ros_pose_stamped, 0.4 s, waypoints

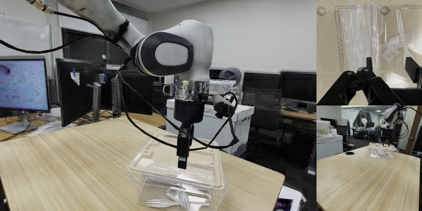R 541 -400 98, -1 1 -100, -94 -35 1, 55. Camera 141 -591 341, 79 57 -21, 59 -81 5
pose: {position: {x: 0.5412, y: -0.3995, z: 0.0976}, orientation: {x: 0.823, y: -0.568, z: -0.007, w: 0.001}}
gripper: {position: 0.0551}

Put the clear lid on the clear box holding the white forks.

pose: {position: {x: 0.5409, y: -0.4018, z: 0.1268}, orientation: {x: 0.822, y: -0.570, z: -0.004, w: 0.002}}
gripper: {position: 0.0876}
